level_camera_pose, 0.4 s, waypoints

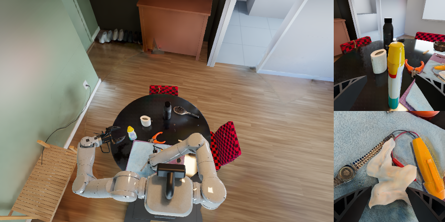R -42 1402 372, 3 96 28, 96 -10 25, 55. L -326 1249 549, 79 34 52, 55 0 -84, 89. Camera 1429, 2 86 51, 100 -2 0
R490851343503596528596490525055 L419812387579534552555500416089

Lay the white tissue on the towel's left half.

R490848343503596527596490526048 L419812387579535551555500416089
